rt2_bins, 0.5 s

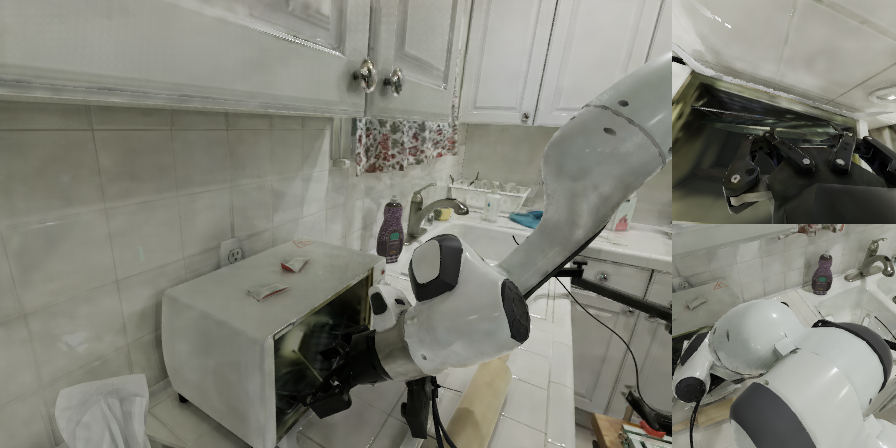R 665 68 62, 78 -12 -62, 0 98 -19, 88. Camera 484 503 471, 31 -90 -29, -94 -34 4

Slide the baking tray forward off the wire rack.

0 116 122 135 126 133 128 0
